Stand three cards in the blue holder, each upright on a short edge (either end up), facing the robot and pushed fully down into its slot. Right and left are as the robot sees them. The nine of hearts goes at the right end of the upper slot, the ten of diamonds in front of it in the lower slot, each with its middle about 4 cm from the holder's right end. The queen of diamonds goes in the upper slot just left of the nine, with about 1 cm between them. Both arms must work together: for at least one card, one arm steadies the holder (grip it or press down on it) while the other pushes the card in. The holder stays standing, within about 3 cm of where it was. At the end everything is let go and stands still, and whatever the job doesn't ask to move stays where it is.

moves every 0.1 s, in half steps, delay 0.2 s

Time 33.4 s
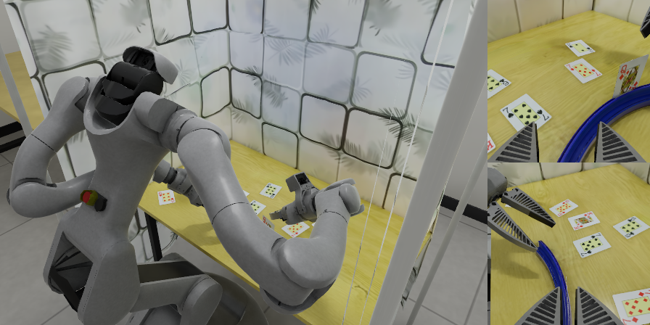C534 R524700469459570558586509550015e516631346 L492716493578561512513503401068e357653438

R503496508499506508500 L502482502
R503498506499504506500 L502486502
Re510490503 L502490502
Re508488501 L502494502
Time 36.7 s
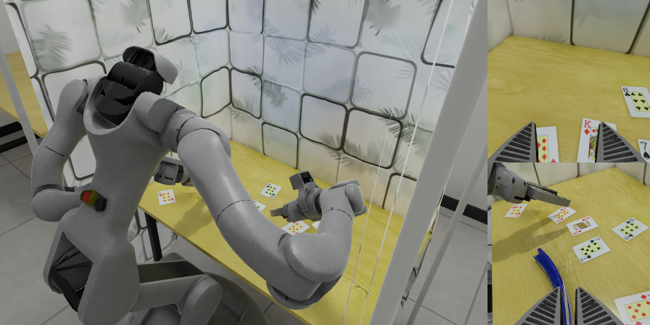C534 R524699470457568559587513548015e518630347 L475719536534563570591498458068e366666449

L471524491493490509500e509510511
L477518492495492508500e507508509
L485514493495494506500e507506507
L490510495498496504500e506504505
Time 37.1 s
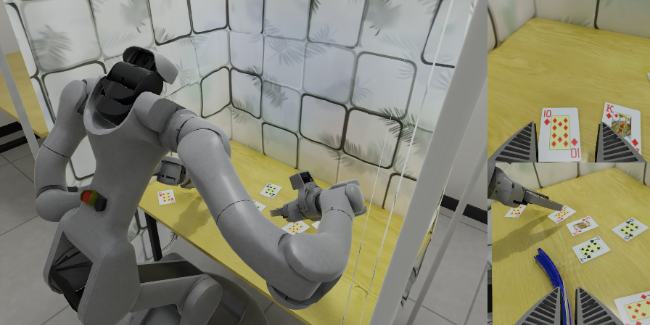C534 R524699470457568559587513548015e518630347 L469723535524568569594502465068e367667451

L498504498e504502502
hold
hold
hold
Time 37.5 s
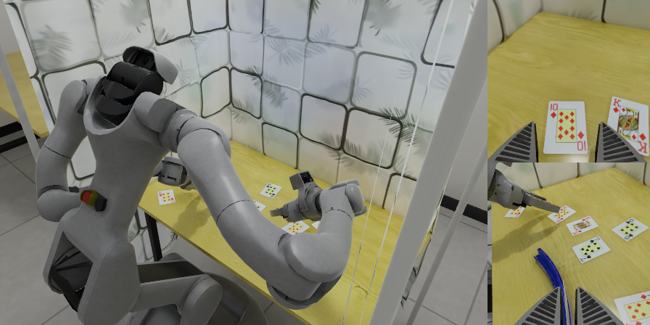C534 R524699470457568559587513548015e519630348 L469724535523569569594503466068e368668452

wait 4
R500494520499508514500 L503514510
R503486540498514528500 L504528520
R508488545495516530507 L506530527e519500484
R512486547498516528507 L508528527e524500476
R508486547497516530507 L502530518
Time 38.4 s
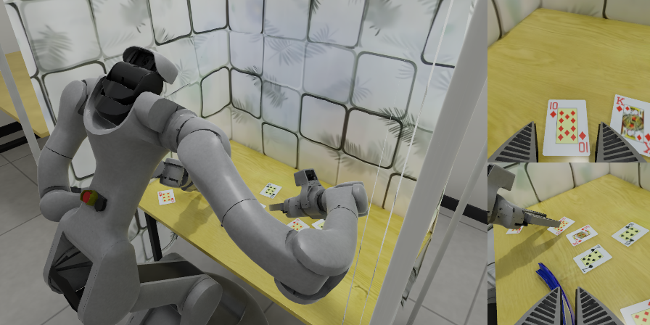C534 R524697477452561563587528540018e523630351 L470728538523568569594503465068e369669452

R510486547495516530505 L503528514
R510486545495516530506e529518533 L505520512
R510486545497516530500e521524532 L503514510e511498489
R515474554500516528506 L502510504e508494483
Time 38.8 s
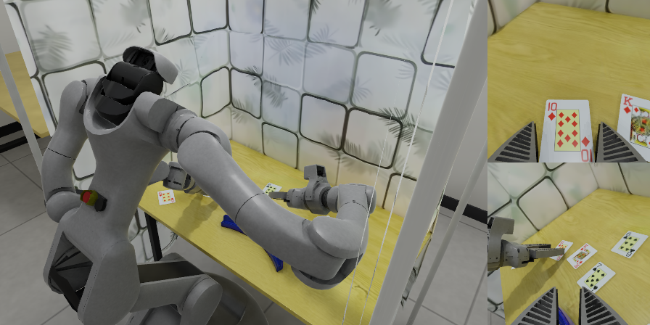C534 R524694487446549568581552527026e531631358 L471734541523569569594503466068e372669450

R516478552500516528500 L496508498
R512482547498516528506e515528529 L495508494
R514480549498516526500e506546529 L495508494
R511476537503508516500 L494508495
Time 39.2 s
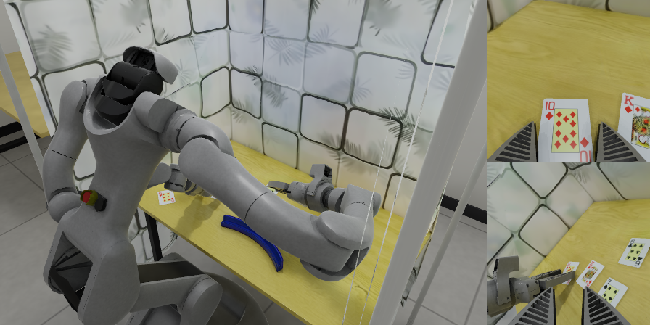C534 R526691496445538574570570516033e534634363 L471735541523568569594502466068e372669449

R509486515 L494506495500502502495
R502494502e496512504 L494506495500502502495
Re494512501 L496506496498502502490
R494500499 L499506494498500500490
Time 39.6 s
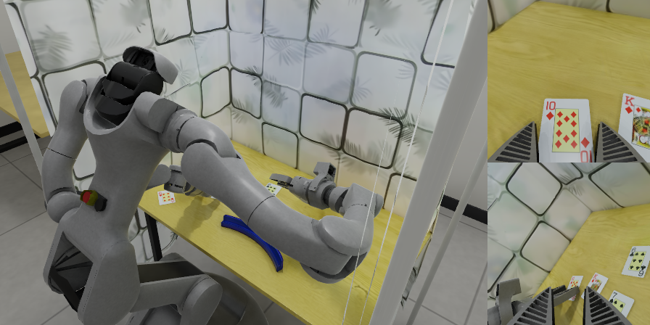C534 R528689500445535576567572516034e535638365 L470735541523568570594503466064e372669449

R494498499 L501506494498500500490
R496500500 L501506494498502500490
L503506492498502500490
L503506492498502500490
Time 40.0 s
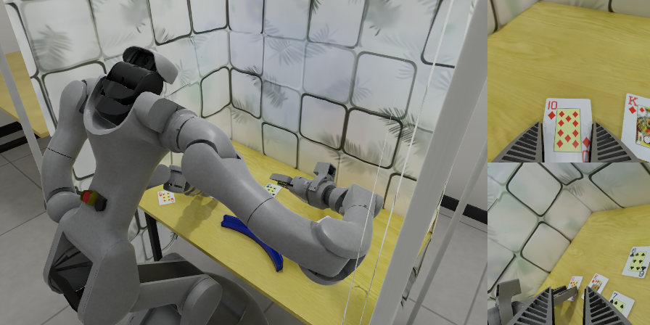C534 R527688500445534576567572516034e534639365 L470735541522568570594503467053e372668449

L501506494498502500495
L503506492498502500495
L504494496498502500495
Re494508499 L502494496498502500505e502502502
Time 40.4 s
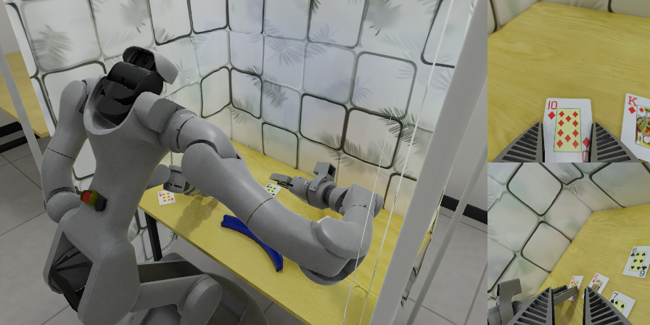C534 R527689500445534576567572516034e534640365 L470735541523568570594503466053e372668449

Re490516501 L504484502
L502474502
R502496502e494512501 L500480502e502502502
L498486500
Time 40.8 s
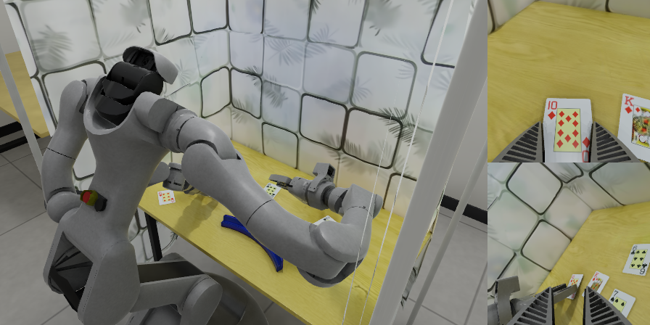C534 R527689500445534576567573516034e533641366 L470732541523569569594503466053e372669449

L498484498
L498482498
Re488524505 L496486500
Re486526505 L496488498
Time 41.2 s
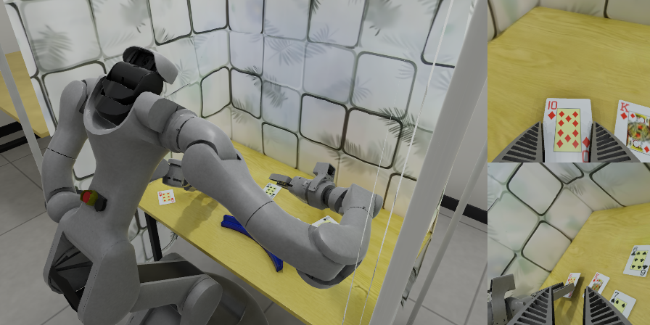C534 R527689500445535576567573516034e533643366 L471729541524569569594502465053e372669449

R500496502e492514501 L496494498e500502504
L496494500
L498490500
L500488500
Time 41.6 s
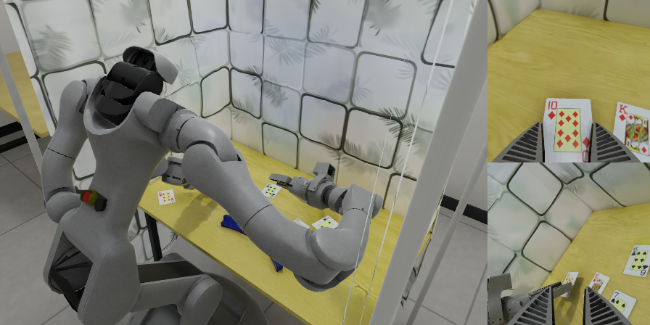C534 R527689500445534576567573516034e532645367 L470728540523569569594503466053e372669449

L498492500
hold
hold
hold
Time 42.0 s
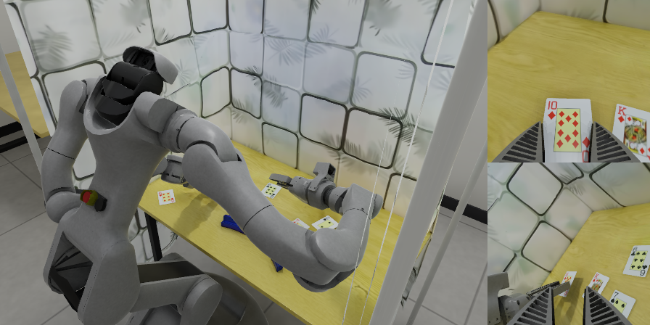C534 R527689500445534576567573516034e532645367 L470726540523569569594502466053e372669449

hold
L502500502e502502500
L511498507502502496500e502502502
L527496514505504490500e500502504
L536492525507504487500e497502506
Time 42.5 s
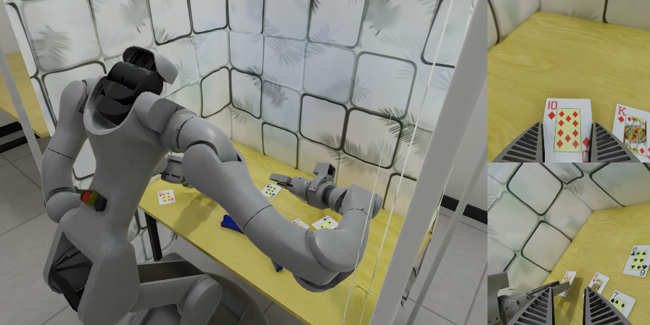C534 R527689500445534576567573516034e531645367 L472726541526568569593501464053e372669449

L545488532510508483500e495502508
L557478539514512477500e493502509
L563470538516514475500e491502511
L567462534518518475500e491502513
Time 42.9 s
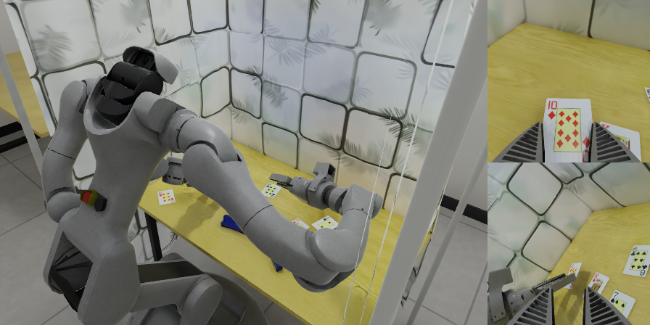C534 R527689500445534576567573516034e531645367 L481724546538560571591492459053e371669450

L571450532522522474500e491504515
L570442524526526474500e491502515
L567436510528530476500e491502515
L565434494528534478500e491502515
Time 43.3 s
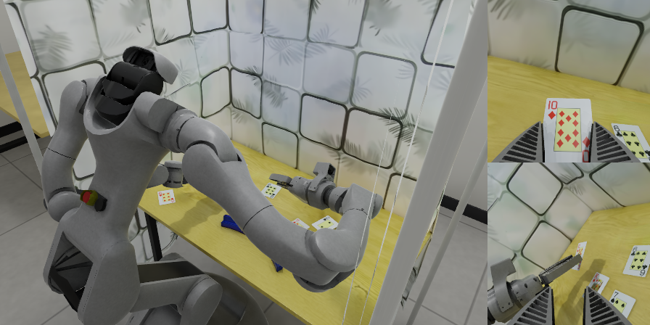C534 R527689500445534576567573516034e531645367 L498712552561537570578483440053e369669453

L560434477530536481500e491502515
L554438461532538483500e491502515
L545448444533542487500e489500515
L534458429533542491500e489500515
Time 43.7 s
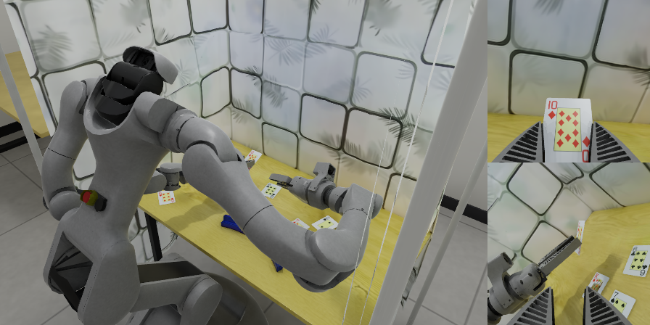C534 R527689500445534576567573516034e531645367 L510700545582514555557489418053e367669456

L523470418531542495500e489500513
L514484411528540496500e491500511
L506496412526538498500e491500511
L497506415524536500500e493500511
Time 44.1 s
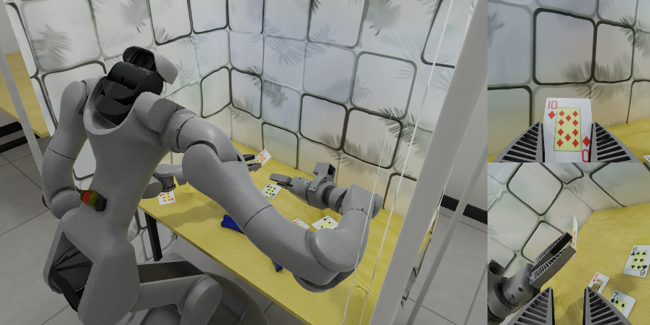C534 R527689500445534576567573516034e531645367 L515694530594502533533503406053e365669458

L492510425520530502500e493500509
L491512439516524503500e494500505
L490512455512518503500e495500506
L492508473508512501500e498500504
